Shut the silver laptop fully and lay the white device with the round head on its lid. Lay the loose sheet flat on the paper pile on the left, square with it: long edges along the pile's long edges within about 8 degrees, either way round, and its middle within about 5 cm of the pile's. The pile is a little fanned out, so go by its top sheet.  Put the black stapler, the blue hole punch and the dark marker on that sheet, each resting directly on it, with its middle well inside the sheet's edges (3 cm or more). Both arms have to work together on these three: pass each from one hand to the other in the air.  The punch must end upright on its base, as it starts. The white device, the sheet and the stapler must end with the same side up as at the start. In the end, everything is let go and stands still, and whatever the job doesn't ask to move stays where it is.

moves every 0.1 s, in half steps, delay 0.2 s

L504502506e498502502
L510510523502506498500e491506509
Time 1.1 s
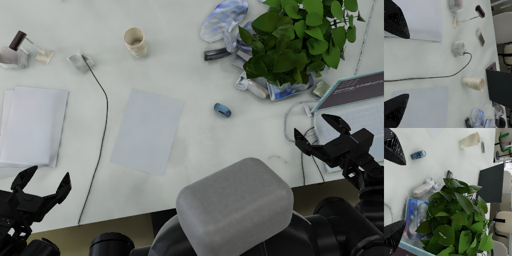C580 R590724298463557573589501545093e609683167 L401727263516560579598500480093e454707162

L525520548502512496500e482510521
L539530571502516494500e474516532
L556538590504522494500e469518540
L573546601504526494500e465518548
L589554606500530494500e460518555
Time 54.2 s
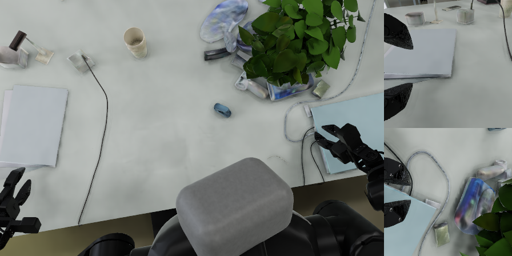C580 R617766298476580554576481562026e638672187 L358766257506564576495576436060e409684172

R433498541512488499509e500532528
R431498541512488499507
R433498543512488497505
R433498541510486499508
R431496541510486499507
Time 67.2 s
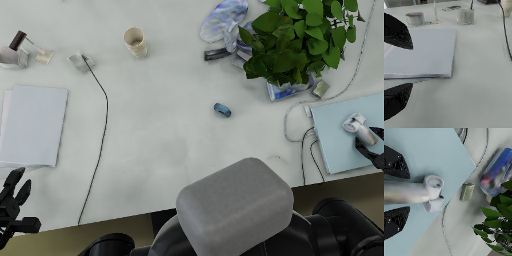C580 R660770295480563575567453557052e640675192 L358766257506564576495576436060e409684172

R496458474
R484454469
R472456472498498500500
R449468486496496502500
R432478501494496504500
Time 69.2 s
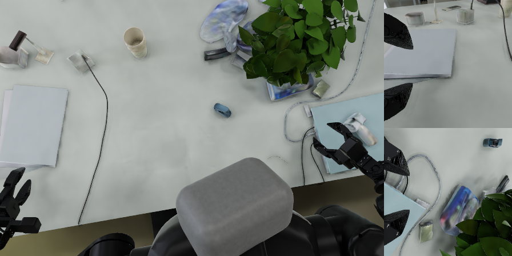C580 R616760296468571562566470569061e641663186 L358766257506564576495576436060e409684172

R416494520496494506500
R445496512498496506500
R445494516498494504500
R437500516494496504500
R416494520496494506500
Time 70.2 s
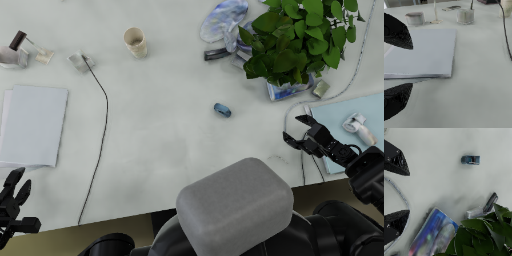C580 R588762301460575553564481575061e645669199 L358766257506564576495576436060e409684172

R447494514498496504500e496530532
R435500515496496504500e495538544
R416492522496494506500
R445492516498496504500
R445492516500496504500
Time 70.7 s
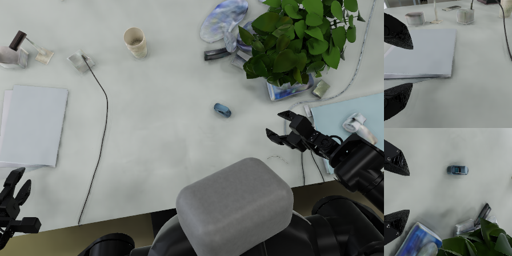C580 R571763305456577547562488578061e645678211 L358766257506564576495576436060e409684172

R437500514496496504500
R421496518496494506500
R449494518498496504500
R451496517498496504500
R449500514496496504500
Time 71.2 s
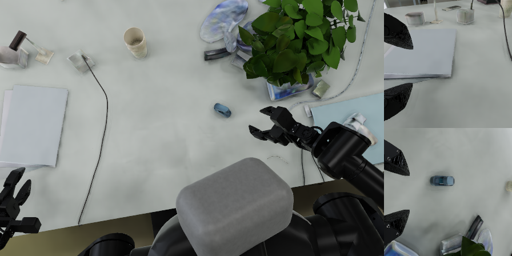C580 R557762308452577542559493580061e642686222 L358766257506564576495576436060e409684172

R441496514496496506500
R453496513
R469496510
R475498508500498502500
R479500509498500502500
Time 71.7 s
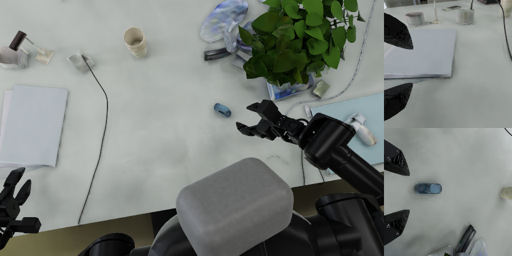C580 R546763310449577538557497582061e636694228 L358766257506564576495576436060e409684172

R477500506
R480498505500498502500
R486498505
R490500505498500502500
R488500505
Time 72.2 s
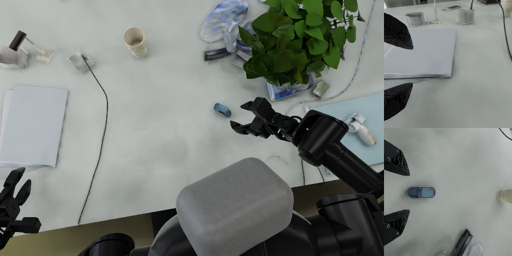C580 R542763311448577537557499582061e633697231 L358766257506564576495576436060e409684172

R486500503
R488498503
R494500504
R498500504
hold
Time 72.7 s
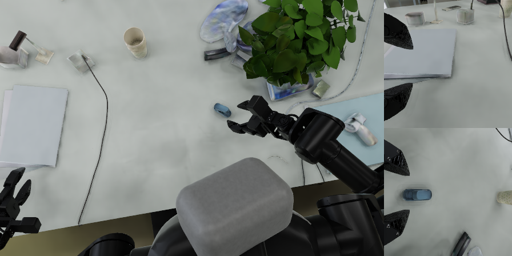C580 R540763311447577536557500582061e632699233 L358766257506564576495576436060e409684172

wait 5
R500506502
R500512506
R495522508500498500494
R493528508500498500494
R489538507498498500495
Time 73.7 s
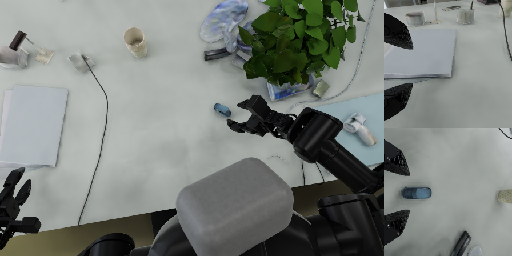C580 R539765313447577537557499582060e630699233 L358766257506564576495576436060e409684172

R487540507
R492526503
R492522501
R492522503
R492522501
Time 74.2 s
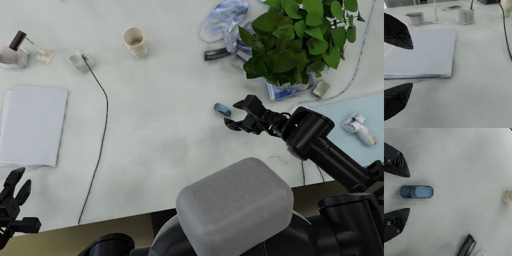C580 R538773315447577536556500583055e628701235 L358766257506564576495576436060e409684172

R496514500
R494510502
R496510502
R494510502
R496510500
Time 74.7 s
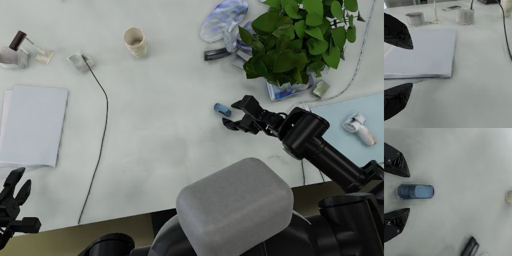C580 R537777315447577536556500583055e626703235 L358766257506564576495576436060e409684172

R494510500
R496510500
R496508500
R498504500500500502460
R498502500500500502460
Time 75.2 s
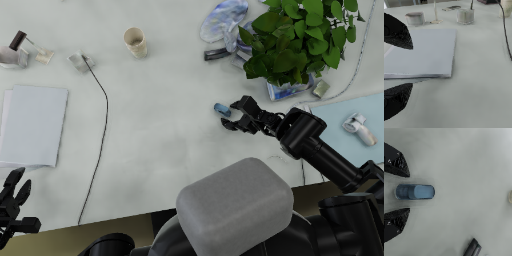C580 R536779316447577536556500583055e625704236 L358766257506564576495576436060e409684172

R500502498500500500460
R500502498500500500471
R500500496498500500472
R500502496498500500472
R500502498500500500472
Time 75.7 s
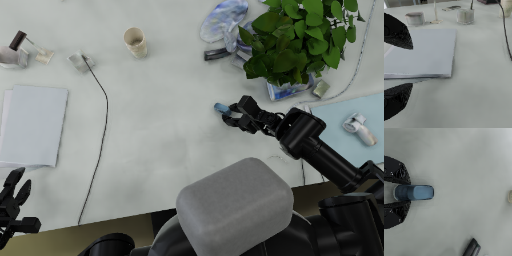C580 R535779316447577536556500583028e625704236 L358766257506564576495576436060e409684172

hold
hold
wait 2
R500490500
R500480502
R495460512
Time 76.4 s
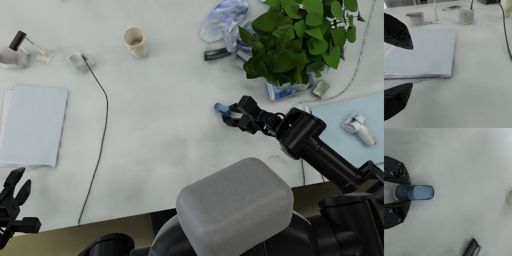C580 R535779316447577536556500583028e625704236 L358766257506564576495576436060e409684172

R492444524502498500490
R470430528506492500490
R450426523508486501490
R433434507508482501490
R428444497508480501490
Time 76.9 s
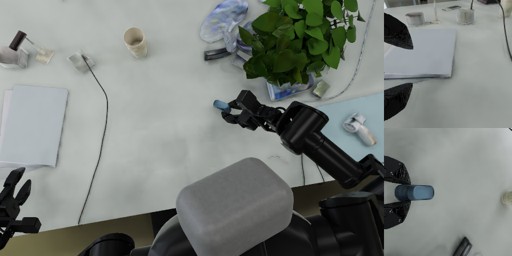C580 R533770318447578534554500584028e624703240 L358766257506564576495576436060e409684172

R428450491510478501490
R454466497508486501490
R454468495506488500490
R444466492506484498490
R427452489508478501490
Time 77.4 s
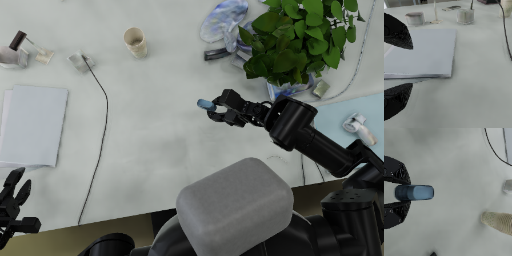C580 R519761316444577529540495591028e619704250 L358766257506564576495576436060e409684172

R450464494506486500490
R450466494506486500490
R442464492508482501490
R431454489508478501490
R454468495506486498490
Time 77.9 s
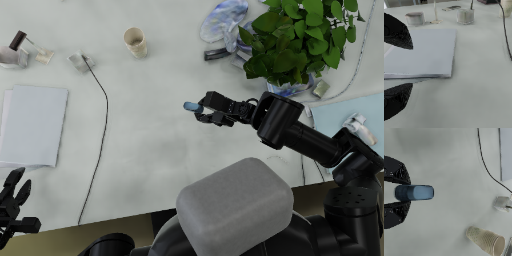C580 R504753312440576524526491596028e612704259 L358766257506564576495576436060e409684172

R452466497506486500490
R450468492506486498490
R448466494508484501490
R458472495506486500490
R476482500504494500490
